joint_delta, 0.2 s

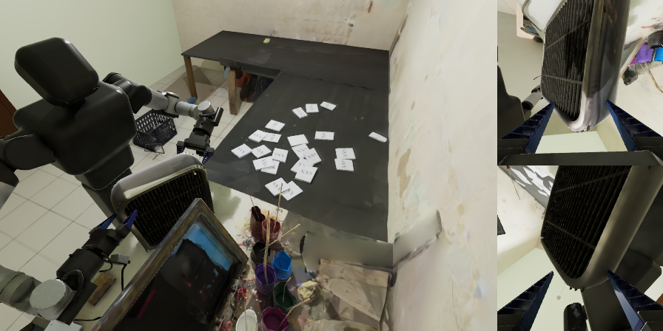R joints -27 -70 34 -83 -157 86 -45, 266 -165 297, -16 98 -15, -88 -21 -43, 103. L joints 4 48 11 -110 121 74 -20, 301 158 279, 20 -93 -31, 96 25 -11, 103. Camera 845 -381 969, -31 64 -70, 90 43 -1

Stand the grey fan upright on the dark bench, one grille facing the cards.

R499505491492486489504500 L499496493483512512500500
